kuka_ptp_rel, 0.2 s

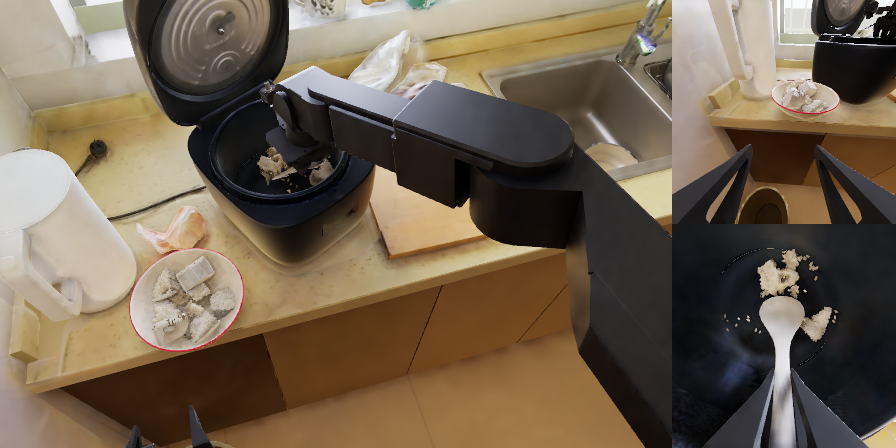R joints -81 -1 99 -33 -94 -13 72, 639 -23 157, 11 2 -99, 37 -93 2, 16. L joints -28 1 10 119 4 -5 -15, 307 253 89, 97 7 -24, 7 -100 0, 71. Camera 113 71 773, 54 -15 -83, -27 -96 0

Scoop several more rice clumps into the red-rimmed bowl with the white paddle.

R: PTP_REL {A1 0.14, A2 0.51, A3 -0.46, A4 -1.72, A5 -0.35, A6 -2.16, A7 -0.82}
R: GRIP(0.0)
L: GRIP(70.4)
